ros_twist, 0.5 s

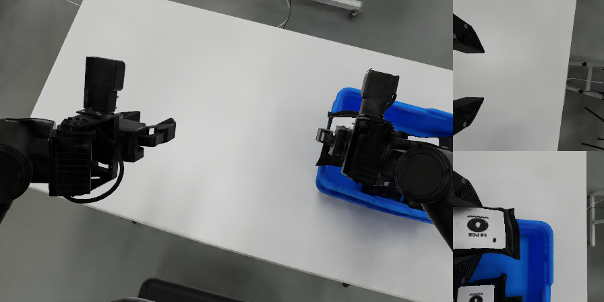R 497 -154 159, 41 3 -91, 1 -100 -3, 58. L 401 201 263, 57 -13 -81, -1 -99 15, 59. Camera 152 -1 1013, 29 8 -95, 25 -97 0

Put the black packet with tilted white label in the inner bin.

right_twist: {linear: {x: 0.071, y: -0.091, z: -0.060}, angular: {x: -0.03, y: 0.01, z: -0.04}}
right_gripper: {position: 0.017}
left_twist: {linear: {x: 0.000, y: 0.000, z: 0.000}, angular: {x: 0.00, y: 0.00, z: 0.00}}
left_gripper: {position: 0.059}
